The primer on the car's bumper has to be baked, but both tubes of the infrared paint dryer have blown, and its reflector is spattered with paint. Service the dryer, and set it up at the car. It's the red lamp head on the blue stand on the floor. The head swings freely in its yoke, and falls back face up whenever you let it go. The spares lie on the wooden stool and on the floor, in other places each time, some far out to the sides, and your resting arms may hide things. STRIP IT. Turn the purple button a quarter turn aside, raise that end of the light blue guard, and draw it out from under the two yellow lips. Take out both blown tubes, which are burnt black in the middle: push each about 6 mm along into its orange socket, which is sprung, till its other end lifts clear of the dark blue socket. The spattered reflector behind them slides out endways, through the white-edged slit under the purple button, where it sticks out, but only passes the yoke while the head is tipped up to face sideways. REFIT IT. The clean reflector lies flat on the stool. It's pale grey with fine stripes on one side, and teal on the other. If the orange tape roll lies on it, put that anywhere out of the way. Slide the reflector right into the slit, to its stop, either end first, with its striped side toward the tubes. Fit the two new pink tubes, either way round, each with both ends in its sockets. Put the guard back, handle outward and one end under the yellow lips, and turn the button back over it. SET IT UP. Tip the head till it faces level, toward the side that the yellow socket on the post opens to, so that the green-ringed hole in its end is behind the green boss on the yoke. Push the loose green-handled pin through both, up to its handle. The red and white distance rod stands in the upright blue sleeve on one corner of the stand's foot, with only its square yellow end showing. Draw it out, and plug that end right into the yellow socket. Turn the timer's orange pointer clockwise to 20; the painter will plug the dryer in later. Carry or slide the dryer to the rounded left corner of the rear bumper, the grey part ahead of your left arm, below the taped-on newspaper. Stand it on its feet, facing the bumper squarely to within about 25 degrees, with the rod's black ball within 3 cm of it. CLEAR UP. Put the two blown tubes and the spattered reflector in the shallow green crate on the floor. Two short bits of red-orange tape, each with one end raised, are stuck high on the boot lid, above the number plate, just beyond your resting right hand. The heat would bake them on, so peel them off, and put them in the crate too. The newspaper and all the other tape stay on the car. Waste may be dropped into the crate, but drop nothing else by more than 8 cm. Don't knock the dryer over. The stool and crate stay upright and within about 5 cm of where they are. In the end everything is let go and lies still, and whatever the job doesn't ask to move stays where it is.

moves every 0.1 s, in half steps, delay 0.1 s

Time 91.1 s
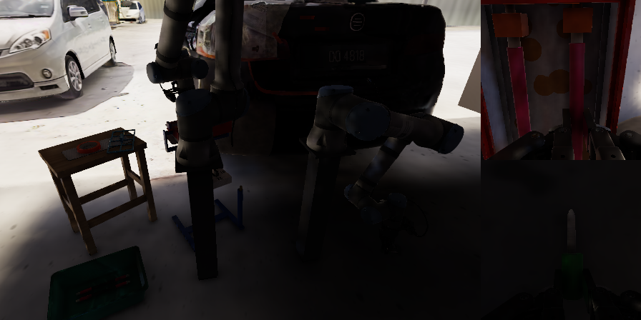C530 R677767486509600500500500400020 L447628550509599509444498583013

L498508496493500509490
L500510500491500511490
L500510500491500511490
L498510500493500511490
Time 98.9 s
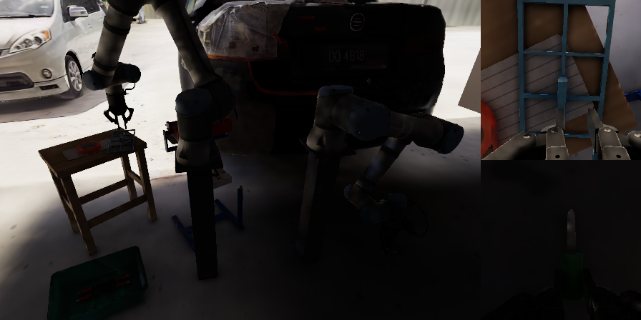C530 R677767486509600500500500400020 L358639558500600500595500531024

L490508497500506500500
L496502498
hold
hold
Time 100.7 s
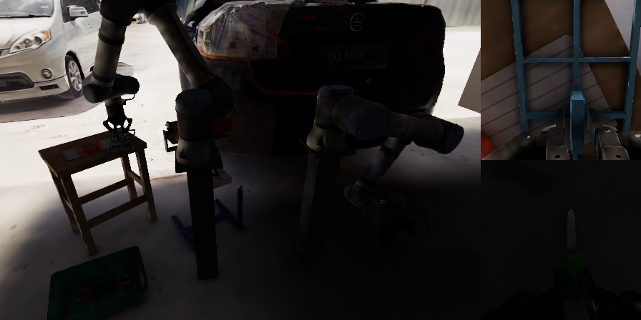C530 R677767486509600500500500400020 L355651558500600500596500528012

L502500500500500500488
L502500500500500500488
L502500500500500500488
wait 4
L502488500
L502476500
L500466500
L500464502
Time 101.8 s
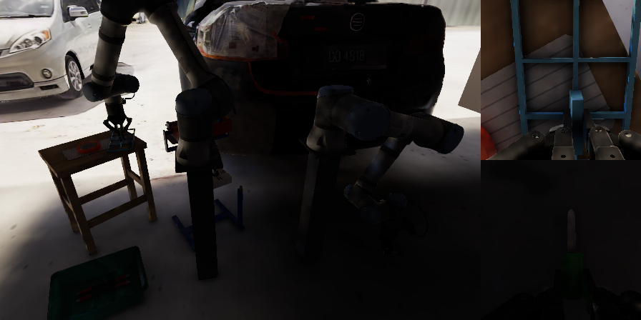C530 R677767486509600500500500400020 L355648558500600500596500528012

L498464502
L498470502
L498482500
L500492500
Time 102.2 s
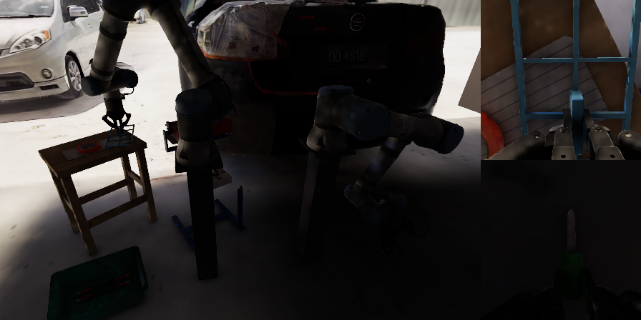C530 R677767486509600500500500400020 L355643558500600500596500528012

hold
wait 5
L525486509498510500490
L592448529494536497490
L678402544487568495490
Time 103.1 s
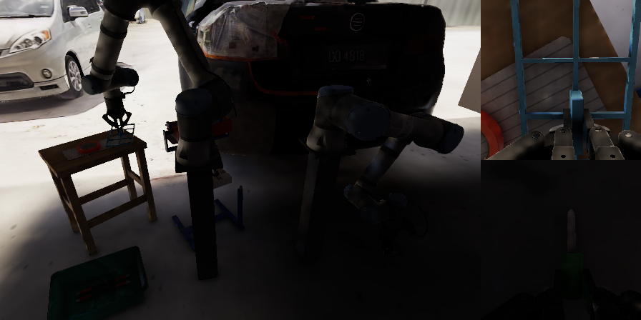C530 R677767486509600500500500400020 L358641559500600499597500524012

L744370538483592494490
L763372509481600494490
L734394485481590494490
L660432477487564495490
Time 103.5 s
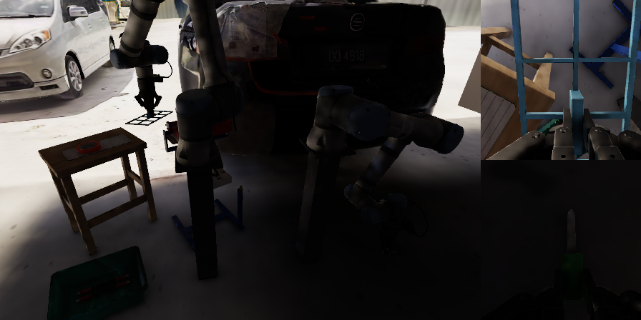C530 R677767486509600500500500400020 L399620563501599489596496471012

L573470485494530497490
L518492496498508498490
L500502500
L498500500
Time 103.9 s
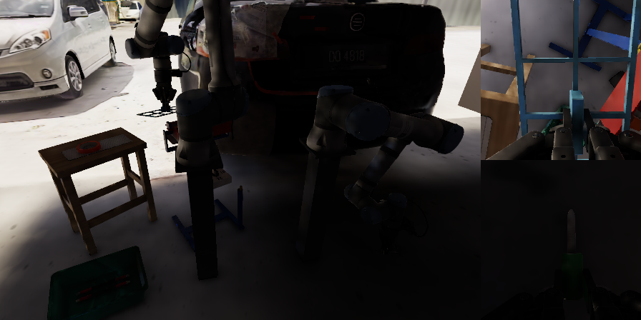C530 R677767486509600500500500400020 L413614561500599484587492452012

hold
L528498497502508502490
L599490486506528503490
L681484465513554507490
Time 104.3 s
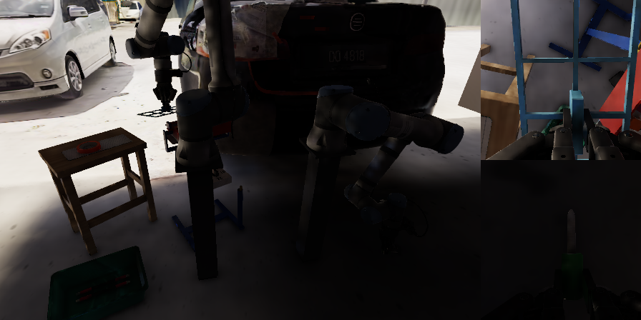C530 R677767486509600500500500400020 L419614560499599485585493448012

L724486437515570508490
L706496421515568508490
L643504435511550505490
L565504466506524501490
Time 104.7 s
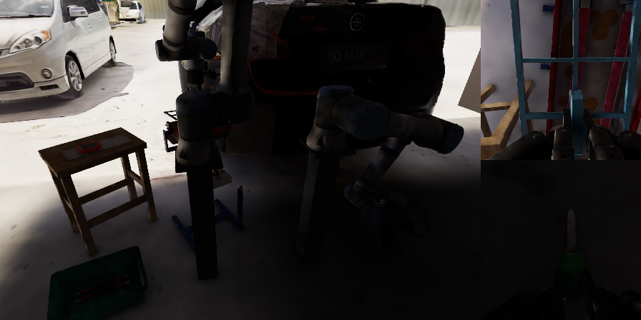C530 R677767486509600500500500400020 L451612550491599495561502421012

L517502492502506500490
hold
hold
hold
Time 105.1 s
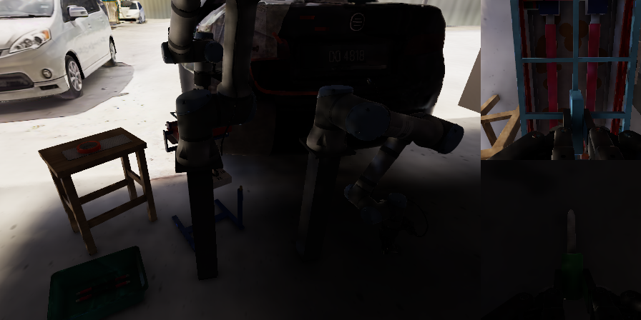C530 R677767486509600500500500400020 L457613547490600497556503417012

hold
L491508495
L485514490
L478522484
L482518486
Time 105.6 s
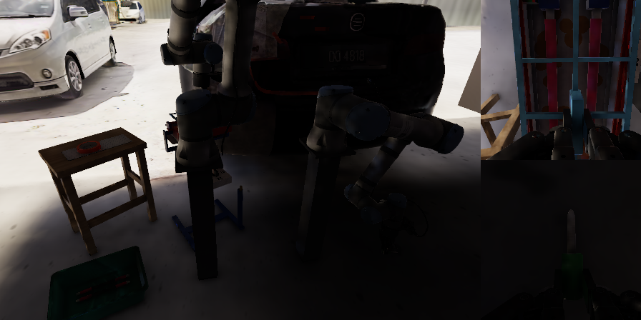C530 R677767486509600500500500400020 L455614546490600498556503417012

L489516493
L496512498
L500512500
L500512498
